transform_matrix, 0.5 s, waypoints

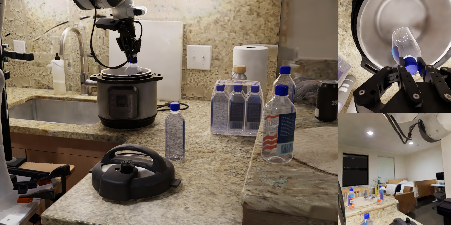R 280 608 132, 12 14 -98, -77 64 0, 29. Camera 662 -967 377, -14 95 -28, 99 15 0
matrix: -0.631 -0.766 0.120 0.280 -0.754 0.642 0.138 0.608 -0.183 -0.004 -0.983 0.132; gripper: 0.029

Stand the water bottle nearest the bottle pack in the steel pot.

matrix: -0.632 -0.766 0.114 0.278 -0.754 0.643 0.134 0.604 -0.176 -0.001 -0.984 0.153; gripper: 0.066
